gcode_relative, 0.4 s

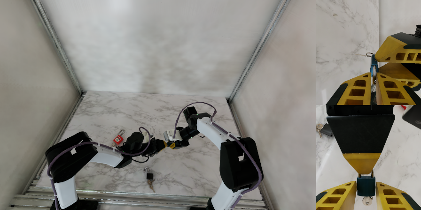R 295 -114 112, -8 61 -79, 94 32 15, 24. L 284 -88 108, 36 -88 -30, -5 -34 94, 4. Camera -86 -49 825, 67 2 -74, 5 -100 2

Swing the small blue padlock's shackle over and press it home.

T1 G91 G1 X8.1 Y-20.8 Z-3.0 A-5.4 B-2.0 C-0.4 S0.0
T2 G91 G1 X-3.9 Y9.4 Z4.5 A-0.1 B0.4 C0.1 S20.0
